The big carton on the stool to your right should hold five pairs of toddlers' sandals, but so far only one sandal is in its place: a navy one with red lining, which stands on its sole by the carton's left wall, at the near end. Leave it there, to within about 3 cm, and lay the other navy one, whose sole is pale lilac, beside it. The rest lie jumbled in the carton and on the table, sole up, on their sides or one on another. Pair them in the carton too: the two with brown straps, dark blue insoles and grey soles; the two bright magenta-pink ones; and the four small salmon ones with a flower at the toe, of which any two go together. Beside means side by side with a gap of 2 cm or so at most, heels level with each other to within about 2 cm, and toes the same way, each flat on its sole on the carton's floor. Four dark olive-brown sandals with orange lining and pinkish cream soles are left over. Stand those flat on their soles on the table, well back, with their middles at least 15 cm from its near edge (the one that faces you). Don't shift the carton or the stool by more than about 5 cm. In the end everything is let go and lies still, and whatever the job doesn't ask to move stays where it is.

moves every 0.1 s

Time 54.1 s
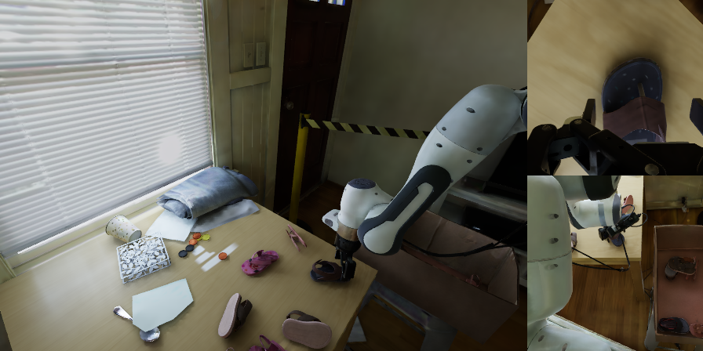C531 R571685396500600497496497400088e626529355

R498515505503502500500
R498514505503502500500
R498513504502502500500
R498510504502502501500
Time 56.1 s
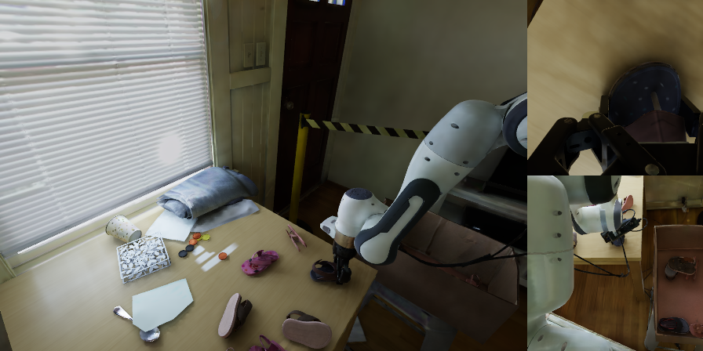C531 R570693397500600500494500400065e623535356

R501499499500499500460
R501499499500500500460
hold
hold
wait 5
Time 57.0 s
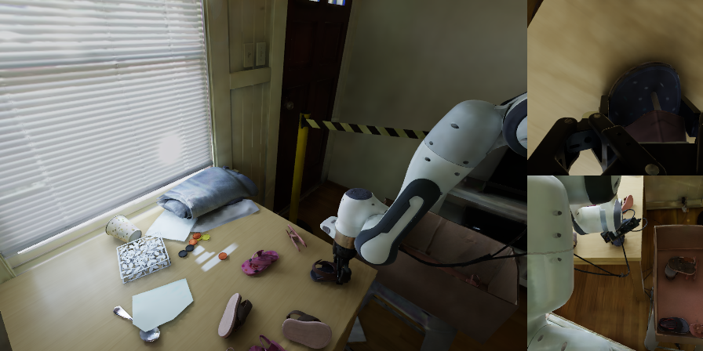C531 R570693397500600500494500400065e623535356

hold
R501489499
R501478499
R507462501
R513449502
R523445503499507500490
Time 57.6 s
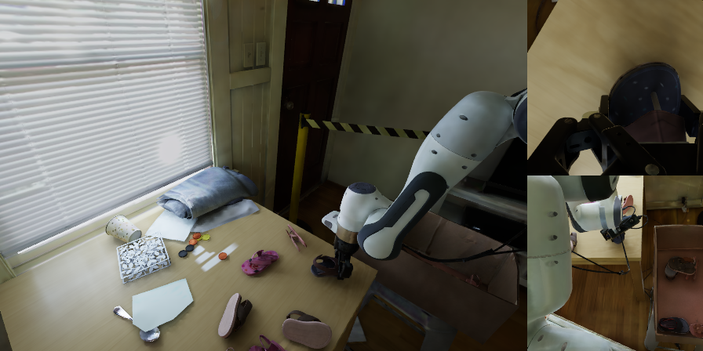C531 R571686398499600501493501400065e625530355

R531447502498514499490
R540450501498520499490
R546452500497525499490
R549457500497524499490
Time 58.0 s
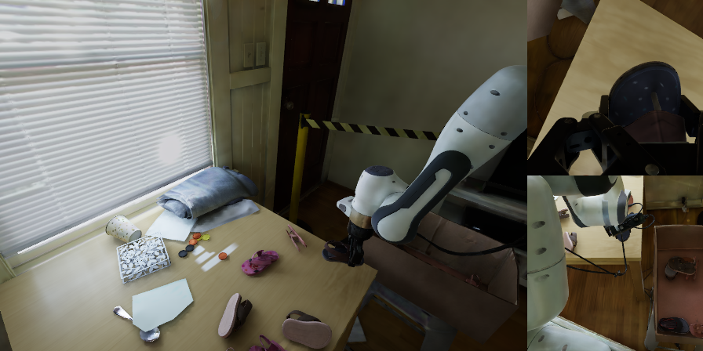C531 R581674401499600502475502403065e633519352

R550461500497522499490
R549465500497520499490
R535473498497514499490
R534477499497514499490
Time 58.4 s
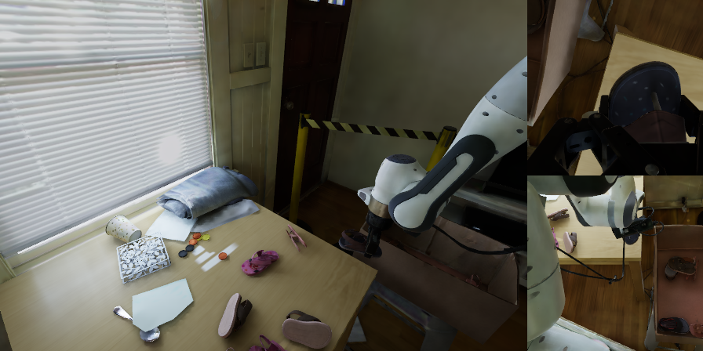C531 R594666403499600502458501409065e640511349

R536479501497515500490
R539480502498516500490
R544481504498520500490
R545481506498524500490
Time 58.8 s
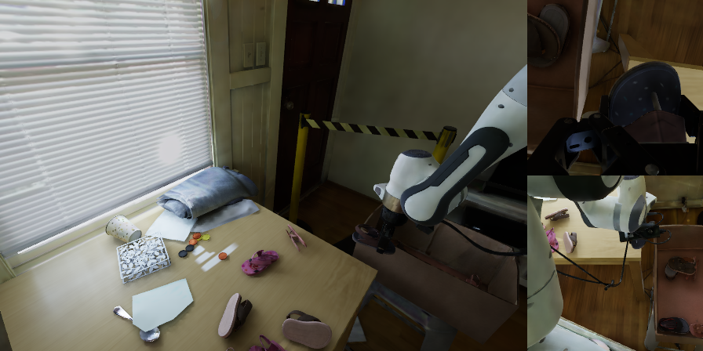C531 R607663405500600501443501418065e645508347

R531484503499518501490
R531485504499519501490
R533487505499520501490
R528488505499518501490
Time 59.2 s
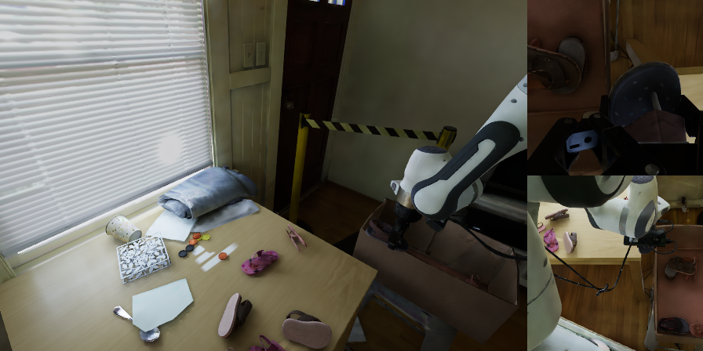C531 R618662407501600500428501430065e648505346

R533489507499518502490
R536489508500520502490
R533489508500518502490
R536490509500519502490
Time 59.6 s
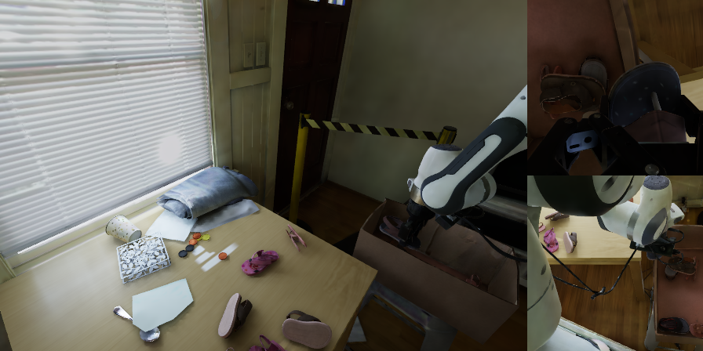C531 R629661409502600500417501444065e652504346

R538490509500519502490
R536491509501518502490
R538492510501519502490
R539492511501520502490
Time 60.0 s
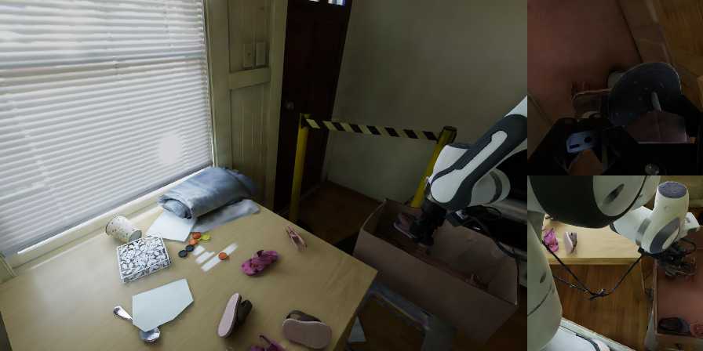C531 R642661411502600499408501461065e656503347

R535493510501519502490
R536494511501520502490
R538496512501522502490
R529496510501518502490
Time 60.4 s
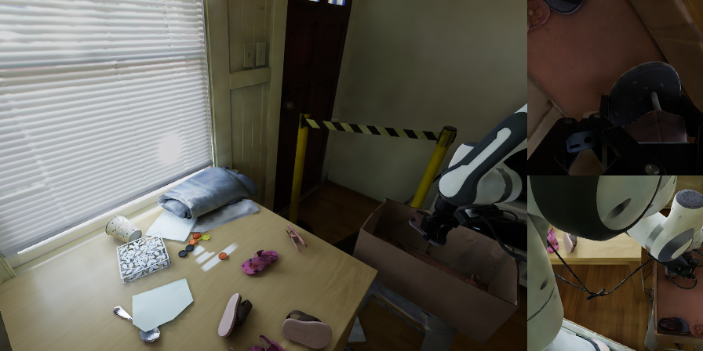C531 R654661413501600499402501480065e659503348

R530500511501520502490e514502506
R532504512501523502490e513505510
R534510513501526502490
R535516513501527501490
